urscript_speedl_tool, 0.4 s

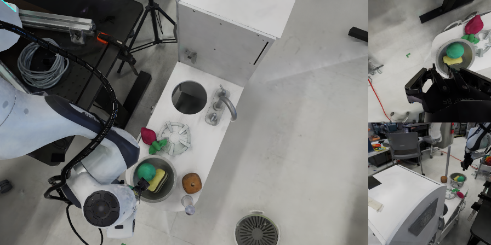R -158 864 -57, 0 100 1, 69 0 73, 33. Camera 1021, 0 98 21, 100 0 0

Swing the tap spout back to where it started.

speedl(in_tool([-0.002, 0.000, 0.000, 0.00, 0.00, 0.00]), a=5)
rq_move(161)
